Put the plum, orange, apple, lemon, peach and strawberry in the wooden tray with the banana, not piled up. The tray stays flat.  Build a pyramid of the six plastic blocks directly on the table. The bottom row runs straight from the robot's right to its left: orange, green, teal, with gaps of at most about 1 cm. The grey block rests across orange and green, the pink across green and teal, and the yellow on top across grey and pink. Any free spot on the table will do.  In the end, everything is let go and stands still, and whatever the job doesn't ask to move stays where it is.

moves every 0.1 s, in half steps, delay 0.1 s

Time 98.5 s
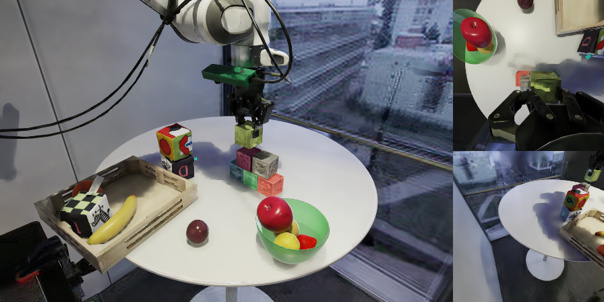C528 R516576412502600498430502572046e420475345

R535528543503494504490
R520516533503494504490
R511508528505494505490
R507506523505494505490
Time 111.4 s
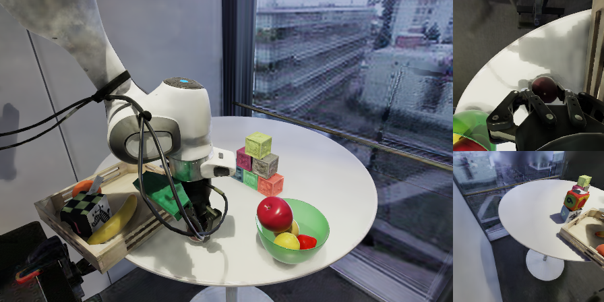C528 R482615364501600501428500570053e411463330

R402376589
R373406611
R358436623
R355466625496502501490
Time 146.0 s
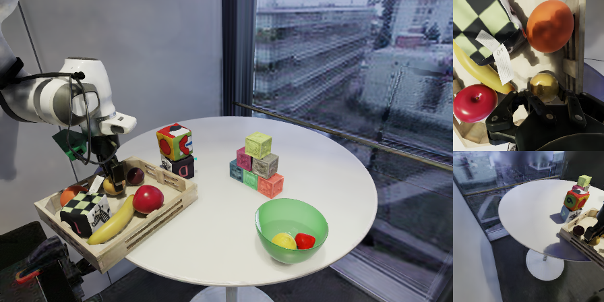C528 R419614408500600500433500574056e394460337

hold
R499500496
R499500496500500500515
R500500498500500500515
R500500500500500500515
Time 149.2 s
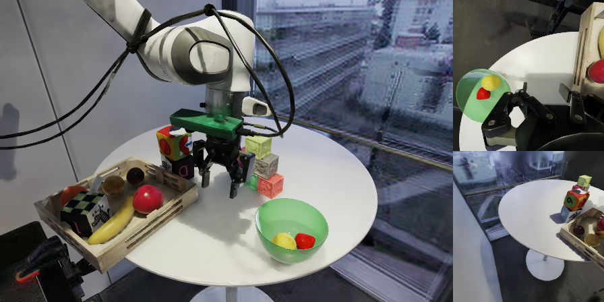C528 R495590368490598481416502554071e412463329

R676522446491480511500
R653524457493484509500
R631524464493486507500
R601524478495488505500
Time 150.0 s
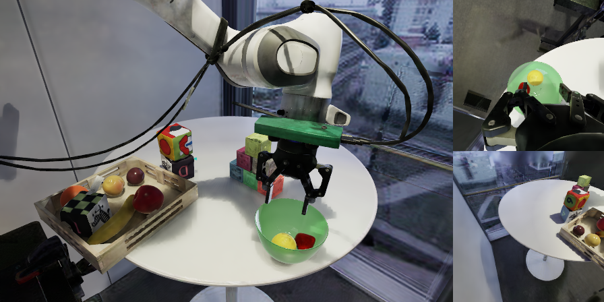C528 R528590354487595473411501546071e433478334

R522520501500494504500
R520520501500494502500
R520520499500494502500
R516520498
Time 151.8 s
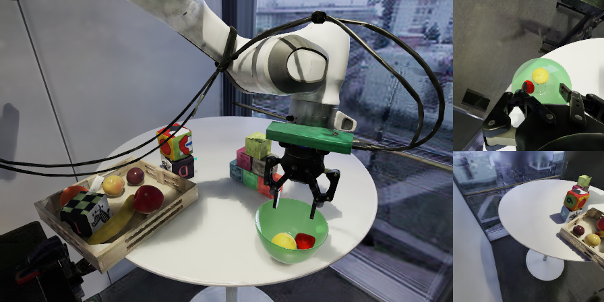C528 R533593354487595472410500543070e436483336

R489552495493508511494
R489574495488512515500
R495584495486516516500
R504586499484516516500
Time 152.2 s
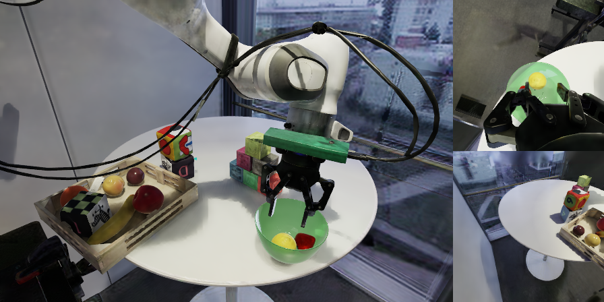C528 R529598352480593469411496545063e438486337

R508578499486516512500
R512568500489514511500
R512556498491512507500
R513546496493510505500
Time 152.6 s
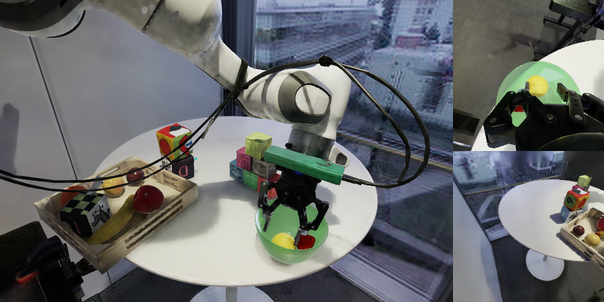C528 R527608351471589464414493550063e443494340

R510538497496508501500
R510530497498506500500
R508524499498506498500
R510520501498506498500
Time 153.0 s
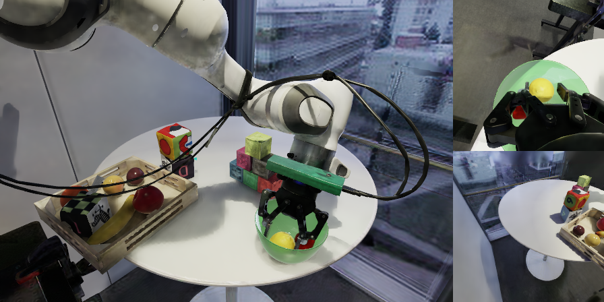C528 R526612349469587462415492551063e446499341

R510518501498506498500
R512518501
R512516501
R512516503
R512514503
R512514503
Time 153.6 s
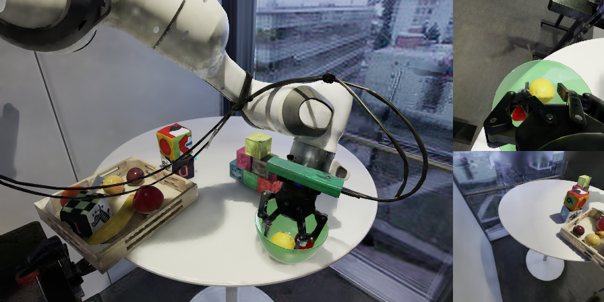C528 R526613349468587462415492552063e446499341

R510512501
R508510501
R506506499
hold
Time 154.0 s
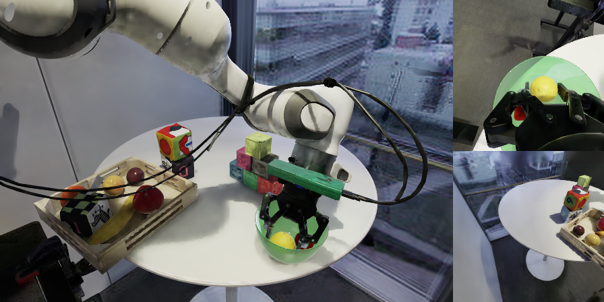C528 R527614350468587462416493553063e447501341

hold
R498496500
R496496500
R496496500
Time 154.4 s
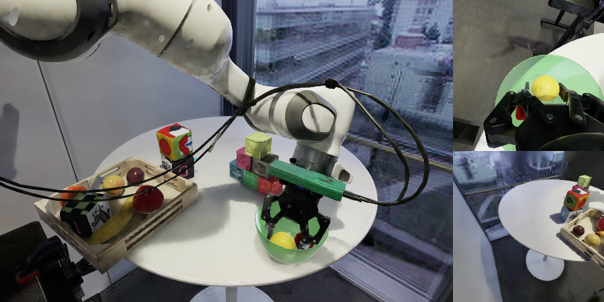C528 R528615350469587462416493554063e447502341

R496498500
R496498500
R496498500
R496498500
R496498500
R496498500500500500460
R496498500500500500460
R496498500500500500460
R496498500500500500460
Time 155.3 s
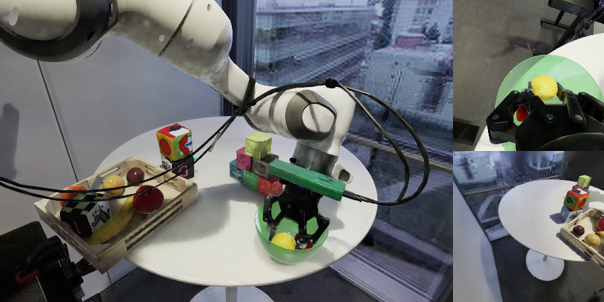C528 R528615350468587462416493554052e447502341

R496498500500500500460
R496498500500500500460
R496498500500500500460
hold
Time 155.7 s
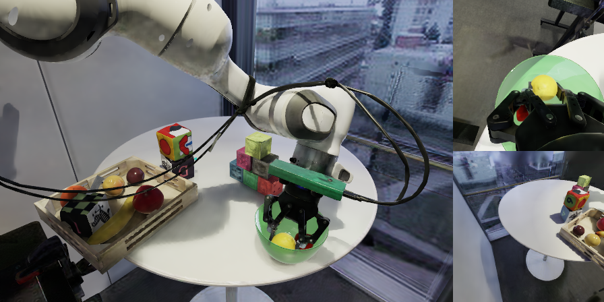C528 R528615350469587462416493554051e447502341

hold
hold
hold
hold
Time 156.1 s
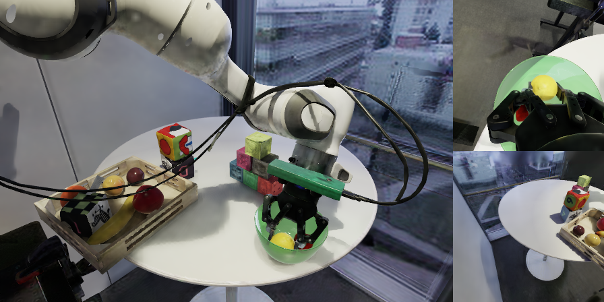C528 R527614349468587462416493554051e447501341

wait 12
R502486500
R502468500502498498490
R497430506504498499490
R489394509506496497490
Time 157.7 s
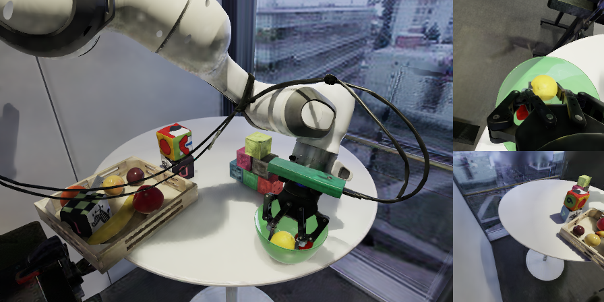C528 R528612350469587463416493554051e446499341

R457362523510494497490
R425342535512490498490
R380358555516488498490
R348382572518486498490
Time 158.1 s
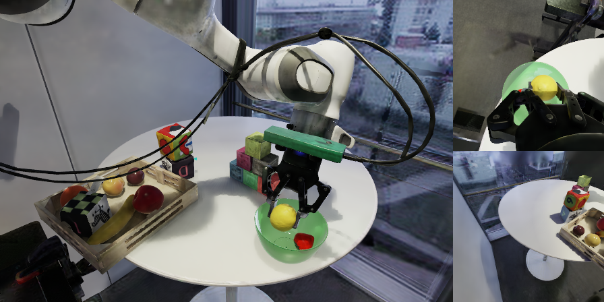C528 R526595354474591467415495552051e439488339

R324428585521484495490
R317466590521486491490
R315494590524486489490
R316506588524486487490
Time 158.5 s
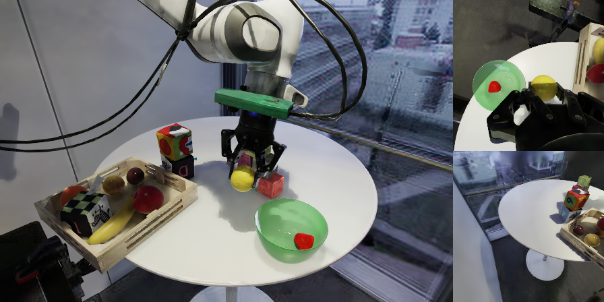C528 R504583369479594474411493546051e421470335

R322508586524486487490
R326504587522486485490
R334506588522488485490
R338508588522488485490
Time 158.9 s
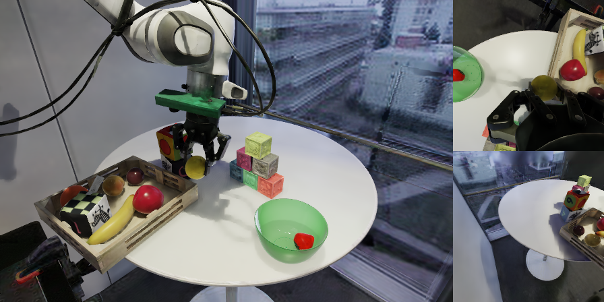C528 R478585384486598484408493539051e406461330

R353522582520488484490
R367534576518488486490
R391554563516490488490
R412568556513492490490
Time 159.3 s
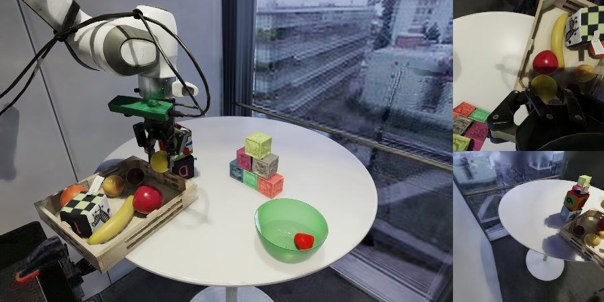C528 R455590398493600493406496533051e396457327

R440576543511494491490
R459582535509494493490
R480578528507496495490
R491576525504496497490
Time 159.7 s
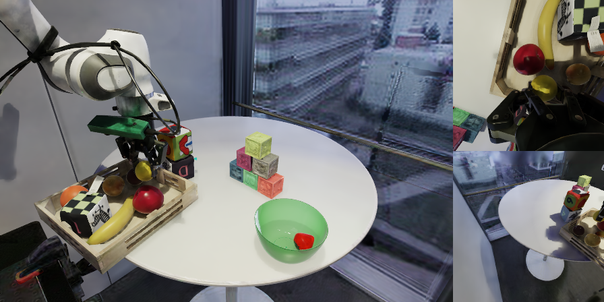C528 R444601402498600498405499530051e396458330

R499562522502496496490
R503550523500494496490
R505536521500494496490
R507526521500494498490
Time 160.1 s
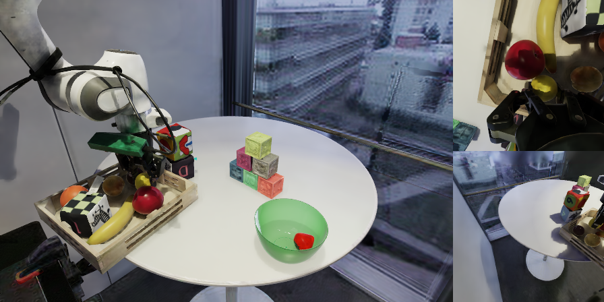C528 R443610403499600500405499530051e399461335

R508520519
R508516519
R510510519
R510508519
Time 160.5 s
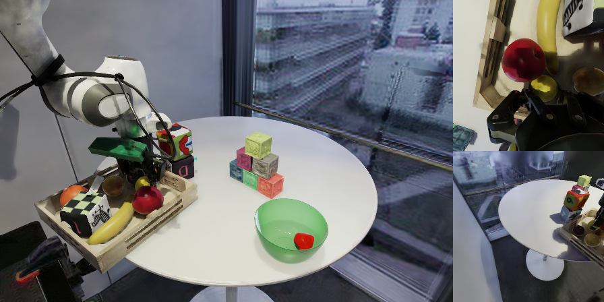C528 R442613403499600500405499530051e401462337

R510504519
R510504519
R510504519
R510504519
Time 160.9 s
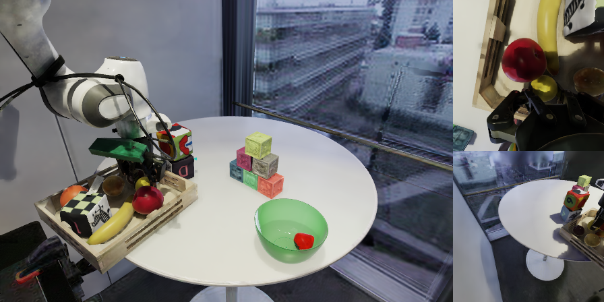C528 R442613403499600500404499529051e401462337

R508504517
R505504511
R503502504
hold
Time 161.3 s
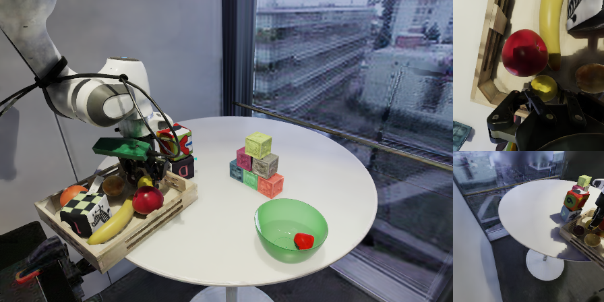C528 R443614405500600500404500528051e402463338

hold
R500496496
R499496496
R496496498
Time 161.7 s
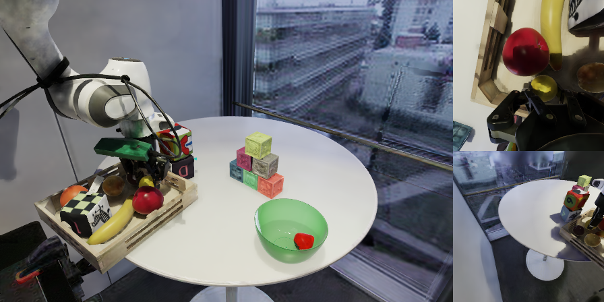C528 R444614406500600500404500528051e402463339

R496496498
R496496498
R499498496
R499498496
R499498496500500500516
R499498496500500500516
R499498496500500500516
R499498496500500500511
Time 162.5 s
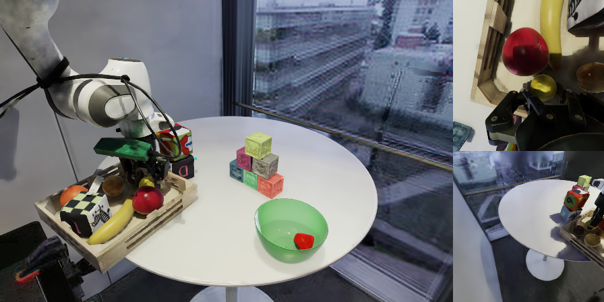C528 R444614406500600500404500528061e402463339

R499498496
R499498496
R499498496
R499498496
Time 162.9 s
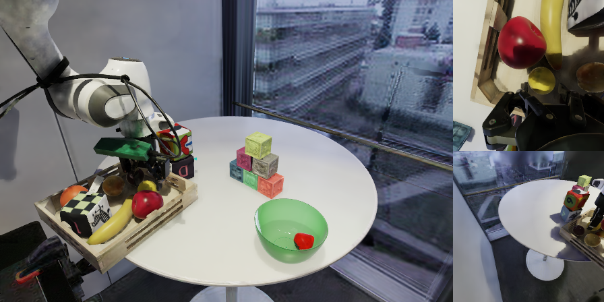C528 R444614406500600500404500528068e402463339

R499498496
hold
hold
hold
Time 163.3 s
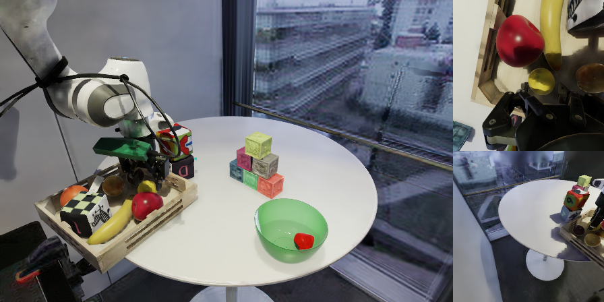C528 R443613405500600500404500528068e402463338

R500484500500502500500
R502470500
R517440492500512498500
R534416482500522498500
R571408463500536496500
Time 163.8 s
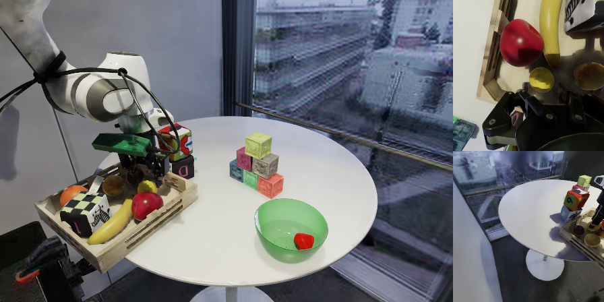C528 R444611405500600500404500529068e401462336

R602410444500546496500
R623430433500556496500
R636450430500562496500
R639470433501566494500
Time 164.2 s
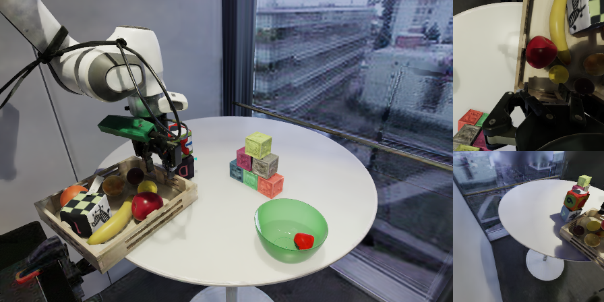C528 R459596396503600500414502552068e397457327

R643484437499568494500
R643492439499570494500
R646498442499570494500
R650502444501572494500
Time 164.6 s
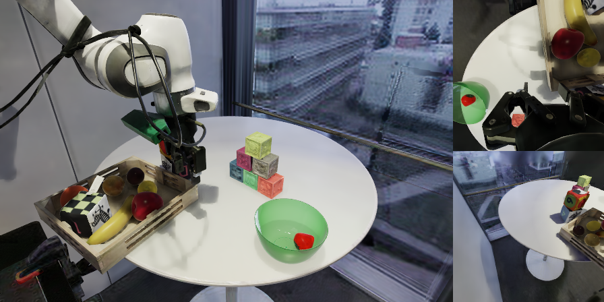C528 R479591383506600500438504578068e400457323

R652506443501572494500
R656508443501570494500
R657508441501570494500
R660510444503566494500
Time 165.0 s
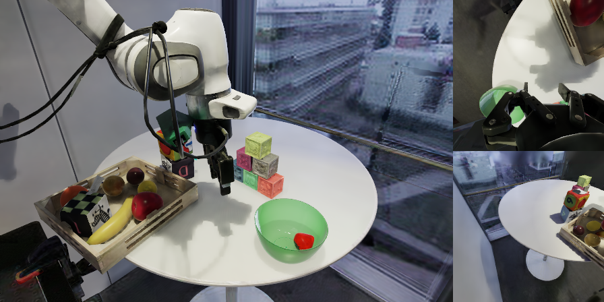C528 R496590373509600499467504594068e405459324

R660514444503564494500
R654520449502556496500
R645526454502548496500
R625536467502536498500
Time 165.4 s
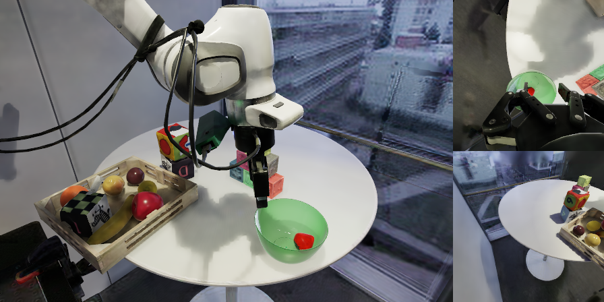C528 R519588360513599498502502600068e415463326

R608542477502528498500
R580546492502520500500
R558546501500514502500
R539538509500508502500
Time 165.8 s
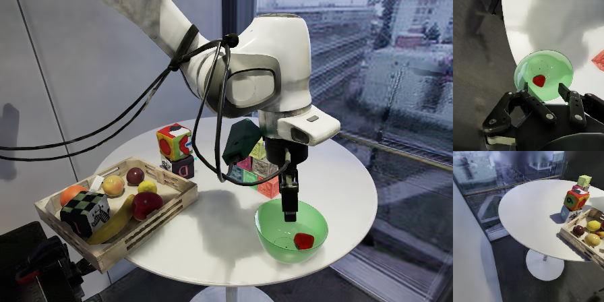C528 R532591354514599497516501599068e422468329

R529528514
R523520513
R519516512
R517514512
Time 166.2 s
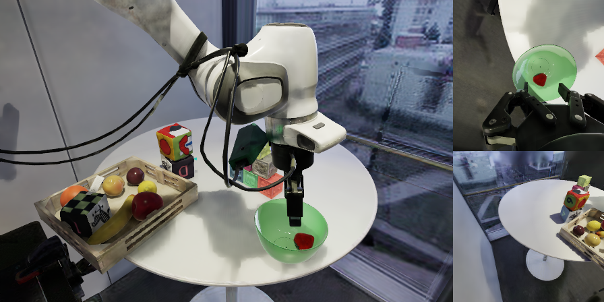C528 R534594354514599497518501598068e425471330

R515516510
R515516510
R511512507
R507508505
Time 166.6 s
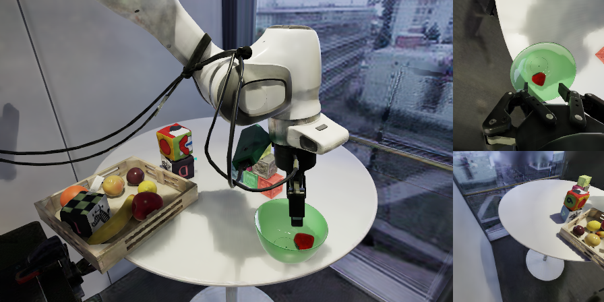C528 R535594355513599497519500598068e426472331

hold
hold
R496494498
R496494498
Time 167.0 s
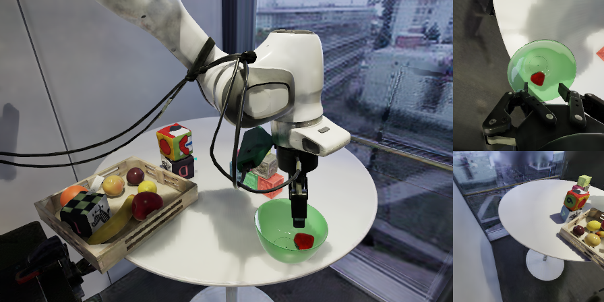C528 R537596356513599497519501598068e428473332

R494496497
R494496499
R494496499
R494496499
R494496499
R494496499
R494498499
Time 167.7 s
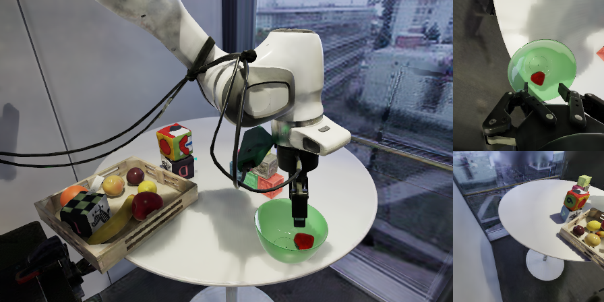C528 R537596355513599496519501598068e428473332

R494500497
R494500497
R496502498
hold
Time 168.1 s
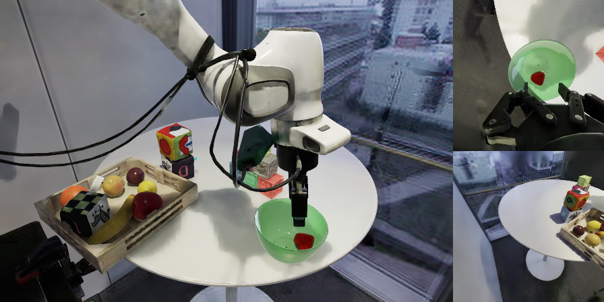C528 R537595355513599497519501598068e427473332

hold
hold
hold
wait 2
R502514500500500498485
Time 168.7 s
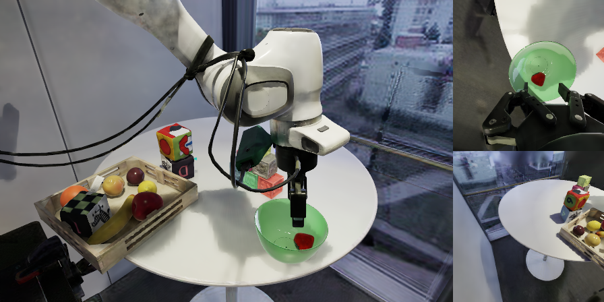C528 R536595355513599497519501598068e427473332

R504528499502502496485
R506550499503502492488
R512568500505504489500
R516578500506504487500
